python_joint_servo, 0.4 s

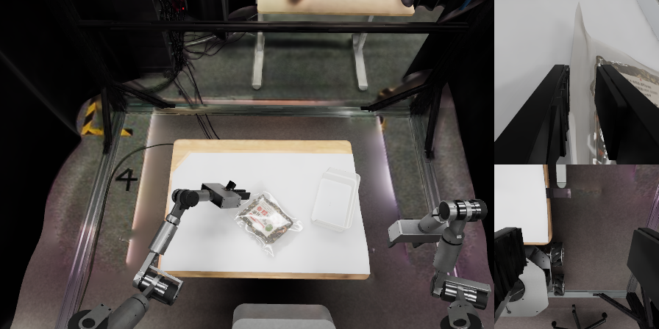R joints 152 -58 -60 -105 23 148 2, 343 -443 181, -2 0 -100, 1 -100 0, 72. L joints 15 92 -93 -52 -40 60 16, 565 82 46, 28 -73 -63, -60 -65 48, 18. Camera 56 42 1292, 46 2 -89, 1 -100 -2
right.servo_j([2.649, -1.011, -1.051, -1.825, 0.408, 2.582, 0.041])
right.gripper.move(0.072)
left.servo_j([0.254, 1.598, -1.629, -0.905, -0.704, 1.045, 0.284])
left.gripper.move(0.018)

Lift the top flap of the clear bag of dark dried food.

right.servo_j([2.640, -1.010, -1.044, -1.830, 0.411, 2.581, 0.039])
left.servo_j([0.251, 1.596, -1.624, -0.920, -0.701, 1.056, 0.268])
left.gripper.move(0.000)
